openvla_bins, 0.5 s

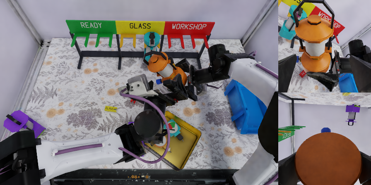R 126 -49 658, -81 21 55, -6 90 -42, 87. L 75 -39 531, 11 -91 40, 78 -18 -61, 98. Camera 708, 1 -50 -87

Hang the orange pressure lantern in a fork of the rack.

128 128 128 128 129 127 121 128 129 128 129 128 128 254
